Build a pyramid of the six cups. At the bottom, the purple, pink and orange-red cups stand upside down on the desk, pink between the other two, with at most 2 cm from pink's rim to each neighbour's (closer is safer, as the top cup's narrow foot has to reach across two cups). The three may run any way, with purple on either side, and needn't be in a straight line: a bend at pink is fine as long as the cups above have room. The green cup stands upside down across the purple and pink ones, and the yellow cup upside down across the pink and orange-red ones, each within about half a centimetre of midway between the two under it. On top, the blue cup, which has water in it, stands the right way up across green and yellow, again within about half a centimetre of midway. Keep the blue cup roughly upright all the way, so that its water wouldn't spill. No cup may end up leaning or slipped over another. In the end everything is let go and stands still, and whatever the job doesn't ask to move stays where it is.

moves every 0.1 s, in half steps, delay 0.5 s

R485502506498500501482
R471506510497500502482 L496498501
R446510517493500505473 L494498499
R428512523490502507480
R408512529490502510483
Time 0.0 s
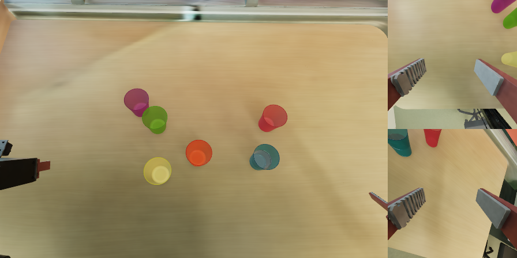C570 R615616259499580559578464551070e644616193 L413619269499596527600500501071e408609218

R394516534488500511490
R387518534488500511495 Le483496500
R386518535488500511500 Le482496498
R384518536488500511500
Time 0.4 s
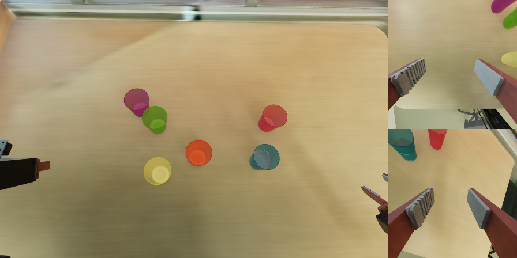C570 R607618261497583556580468551041e638616200 L413619269499596527600500501071e408609218

R386518535486502512500
R387518534485500510500
R386520535487500509500
R386520535488500511500
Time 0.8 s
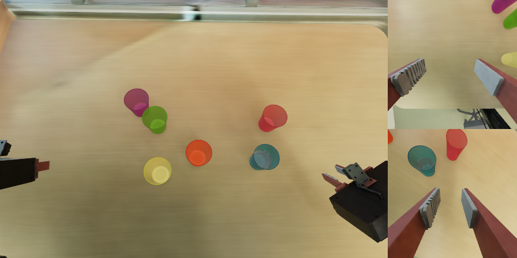C570 R581623269490588546583482553029e618616213 L412619268499596527600500502071e406609218

R386522532486500512500 Le482496498
R389520533486502512500 Le479496498
R392520533488502511500
R410522528490500507500
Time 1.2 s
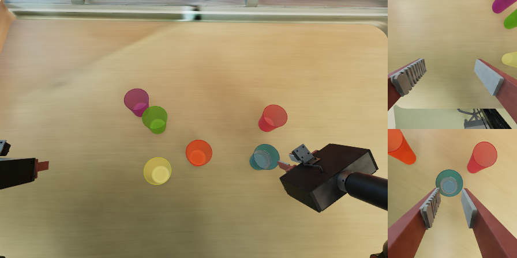C570 R556628277483592536584495553028e601613219 L412619268499596527600500502071e405609218

R424518523492500506500
R446520517493500505500
R465518512
R483522507 Le482496498
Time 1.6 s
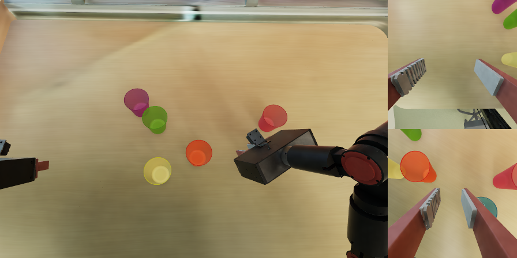C570 R535632283476593527585507552028e588609222 L412618269499596527600500502071e404608218

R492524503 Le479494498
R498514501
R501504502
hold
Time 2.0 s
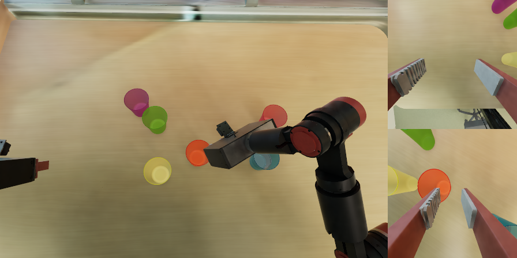C570 R519637287471593522584514552028e580603224 L412618269499596527600500502071e403608218

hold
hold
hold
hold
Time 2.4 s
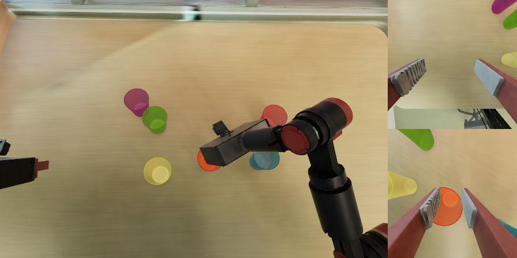C570 R518639288471593522585514551028e579603224 L412618269499596527600500502071e401608218

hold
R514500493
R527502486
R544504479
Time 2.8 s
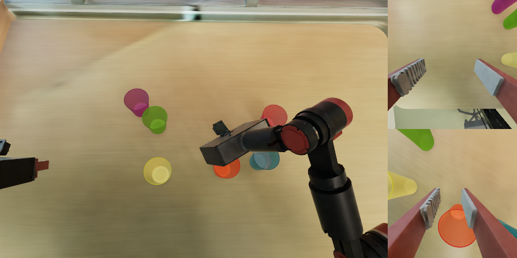C570 R518639289471593522585514552028e579603224 L412618269499596527600500502071e401608218

R558502472
R562510470
R558516472 Le482494498
R538528481 Le479494498
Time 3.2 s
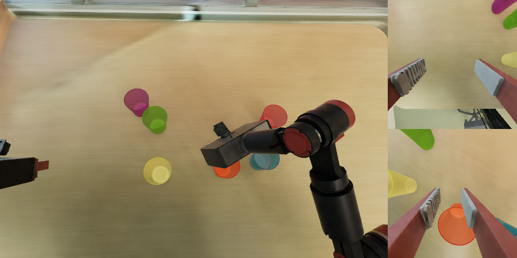C570 R521640287472593523584513552028e581606222 L412618269499596527600500502071e401608218

R522540490
R508538497498500501489
R498534501498500501489
R497524502500500500495
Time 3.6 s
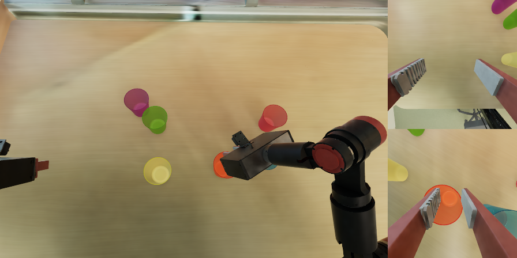C570 R532641282472593523584513552028e587611218 L412618269499596527600500502071e400608218

R498516501 Le479492498
R498508501500500500481 Le480494499
R500502500500500500482
R500500500500500500492
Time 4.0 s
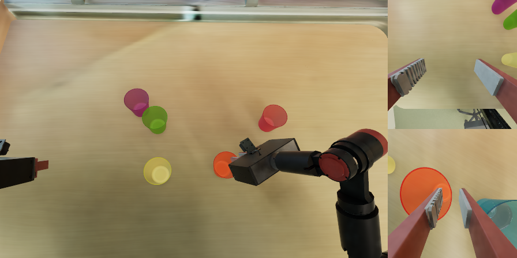C570 R536649280471593522585514552019e592615214 L412618269499596528600500502071e398607218

hold
hold
hold
R500486500 L511494502504504495500
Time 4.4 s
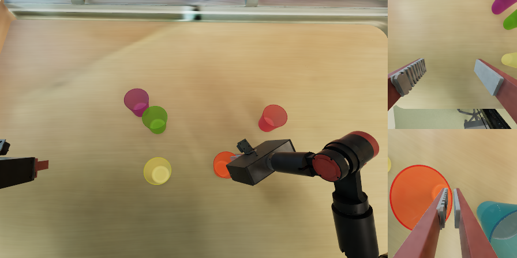C570 R535651280471593522584514552005e592615213 L412618269499596528600500502071e396606217

R500472500 L521488505509508489500
R497456499499498503498 L531482510515512483500
R496442501499500506498 L541478511519516478500
R485424506501500519498 L553470514523520470500
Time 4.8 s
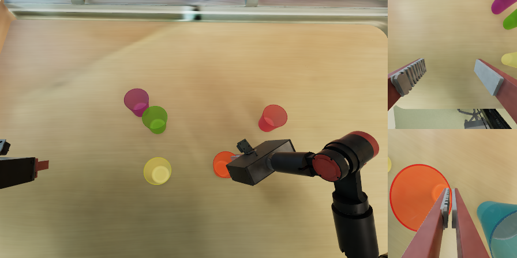C570 R535651280471593522584514552003e592615213 L412618269499596528600500502071e396606217

R474412508500498532498 L562466516527524465500
R471406510498498540498 L565464516529524465500
R465398512499500544498 L566462515529524465500
R462402512498500547498 L566462515528526464500
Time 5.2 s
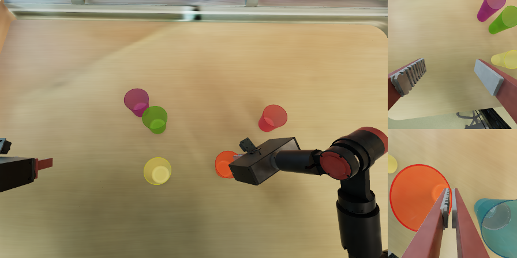C570 R536643280470593521584515552003e591613216 L419614271513592537599489492071e398609215

R462408512500498549498 L566464515528526464500
R464418510498498547498 L565462514528526464500
R462424509498500547498 L565462514527526462500
R462434509498500547498 L565462514527524462500
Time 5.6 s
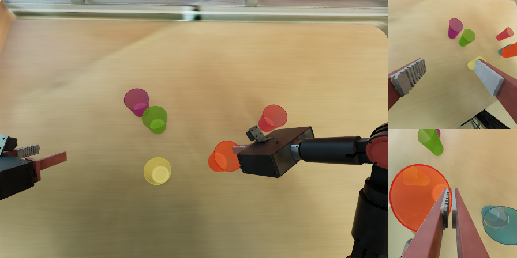C570 R529622282445581521576539553003e589611219 L433606274544574550589468469071e403614208

R462442509498498550498 L563462515528524464500
R464452510498498550498 L565460514528526464500
R464460510498498547498 L565460514527526462500
R464470510498498547498 L562460513527526462500
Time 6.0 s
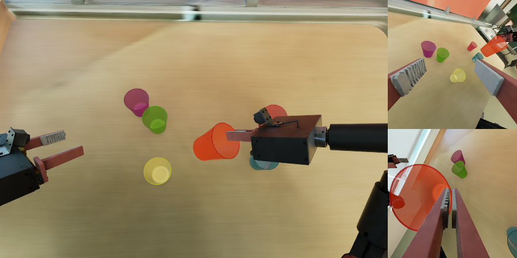C570 R522605285422559520559561553003e585609219 L445599277569550552572457446071e410618202

R465476509497498548498 L562458513527526465500
R468480510496500544498 L560460513527524465500
R470482509497500541498 L557462512525522466500e540482538
R476486507497498534498 L546468510521518474500
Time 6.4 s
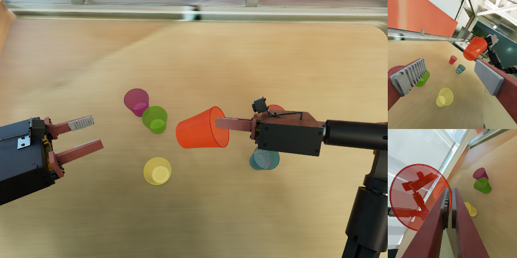C570 R514593287405526519532578554003e579610213 L460591281588517544547455424071e419620200

R481488504496498527498 L534474508515516480500
R488490503499500520498 L525480505511512485500
R491494504499500513498 L518484505509508489500
R497498502 L509492503504504495500
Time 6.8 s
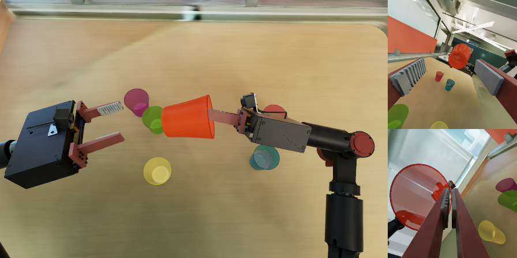C570 R506587290402488517499585553003e573609208 L474582284595481525518466408071e428618204

hold
hold
hold
L509502496501498497500
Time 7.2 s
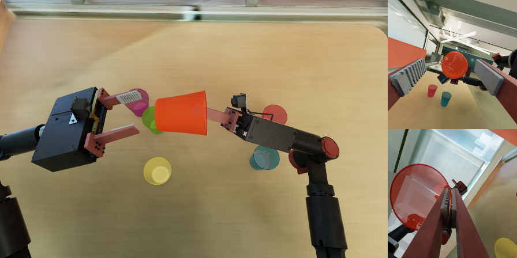C570 R503586290405475517487585552003e570608207 L479578286594469515506473404071e432615210

L520506491
L532506493499498498500
L537502497
L533500499
L527500501
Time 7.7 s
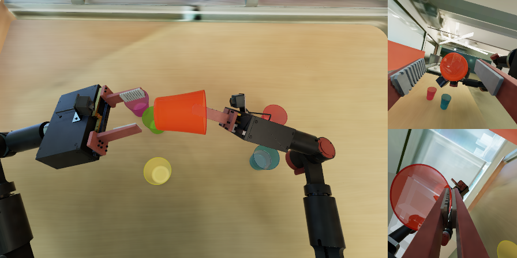C570 R502586290405473517485585551003e570608207 L481577286593467513505475403071e433614211

L517500500
L513500501
L507500500499500498460
L502500499499500498460
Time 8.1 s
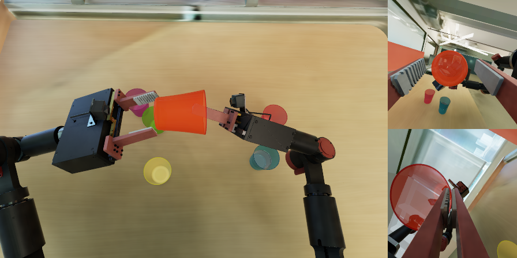C570 R502586290405473517485585551003e570608207 L488578284593466514505474403071e438615208

L500500500500500500460
L500500500500500500460
L500500500500500500460
L500500500500500500460
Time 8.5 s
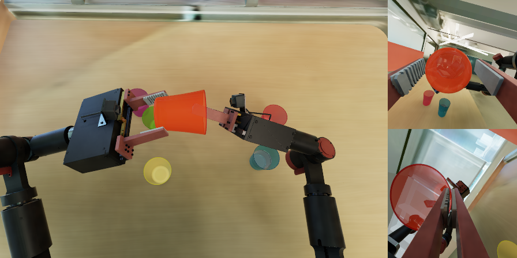C570 R502586290405473517485585551003e570608207 L491578284593466514505474403061e440615208

R500500500500500500526
R502502499500500500526
R518504498500500500517 L483500500
R533504499500500500505 L468500500
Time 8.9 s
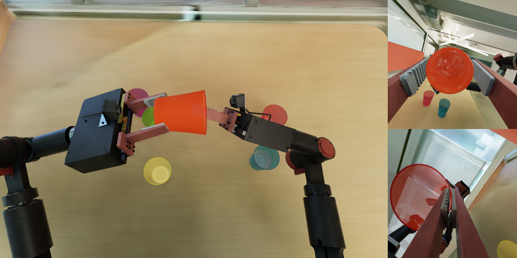C570 R502586290405473517485585551003e570608207 L491578285593466515505474404058e440615208

R549508500499502496500 L472504498502500506490
R562510501498502489500 L479506495502500511490
R573514511495506475500 L493510490502502521490
R581516519490512461500 L507516488502504530490
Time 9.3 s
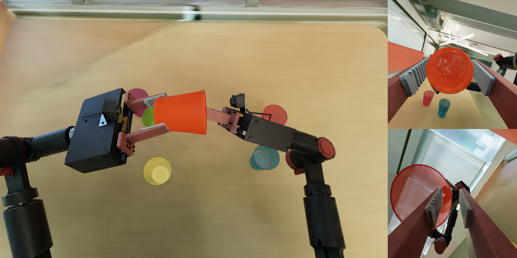C570 R503585290405473517485584552025e571608207 L491578284593465514505474403058e440615208

R580516525490514454500 L520522486502504542490
R574516527490514451500 L529524482502504549490
R574520527490516451500 L534528482503504551490
R574524527490516451500 L535532483505504553490
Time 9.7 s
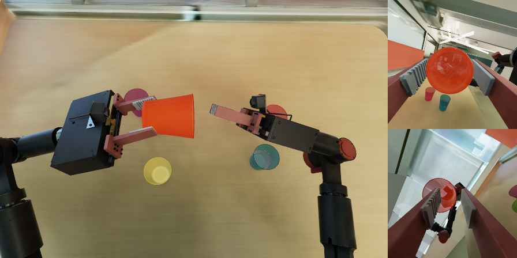C570 R517587291404482520494587549028e577610209 L486579283595473514507475403058e435615209

R574536527489514449500 L535544483505504553490
R574542530489514449500 L534550482503506551490
R574552530489516452500 L534560482503506551490
R574560527489516452500 L535570483505504553490e521480524
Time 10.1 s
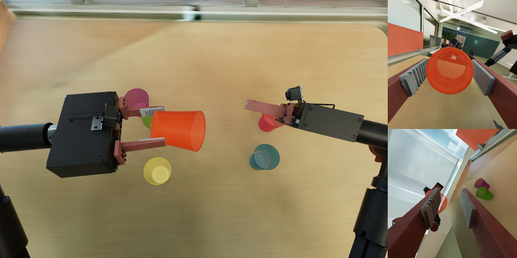C570 R531590296406515529526587541028e586612214 L491584280599503510511479403058e431614212

R576572526489514449500 L534582482503504554490e526484521
R577580527489514449500 L535588481503506551490
R576586526489516452500 L532598483503506551490
R573588525489514452500 L534602482502506552490
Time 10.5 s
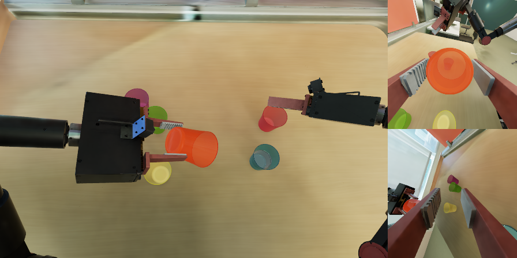C570 R549600303425555537565571527028e598608225 L500596275589546506514487402058e430610220

R564582522489512459500 L530596484503504547490
R555572520491512465500 L527586486503504539490
R537558516495508475500 L518568490502504528490
R522546511497504485500 L511550495502502518490
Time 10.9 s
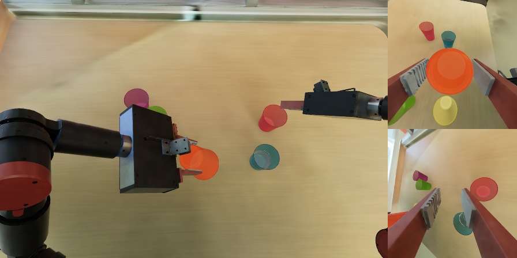C570 R565618308455581537589543513028e605606230 L507616271564577505514495401058e435606224

R512536507497502492500 L506538498501500509490
R502528503 L503530498
R498514501 L502516499
R500504500
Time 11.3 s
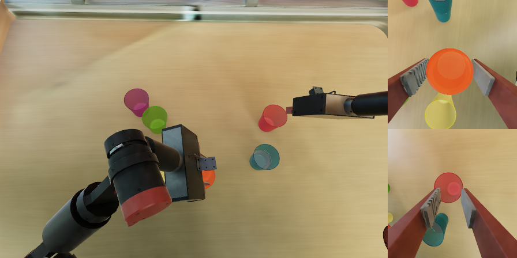C570 R576632312480592534598520504028e607605231 L512633268539592504511499401058e441604225

hold
hold
R500510500 L499510503
R499518503 L501520504501500502490
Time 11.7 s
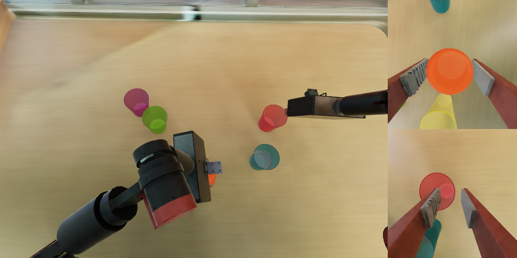C570 R578639314485593533599515503028e607605231 L514640268534594505511501401058e442604224

R501526504 L499526503
R501532504 L501528502502500503490
R499532503 L500526500
R498528504 L500522500
R499524503499500498490 L498518501
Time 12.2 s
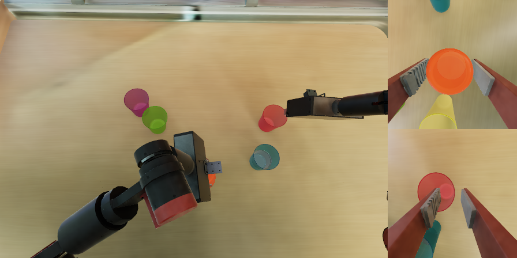C570 R578641314485593534599515503028e607606230 L514642268534594505511502401058e442605224

R499520503499500498490 L500514500e508508487
R499514503500500500495 L500510500e511508485
R500508500 L502506499
R500504500500500500481 L500502500500500500514
